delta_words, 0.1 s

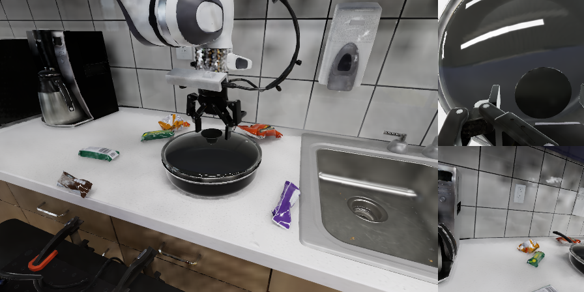R -14 247 523, 0 100 -2, -87 1 48, 87. Camera 362, 0 47 88, 100 -1 0

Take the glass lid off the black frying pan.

R left 3 down 1 near 2 tipaway 1
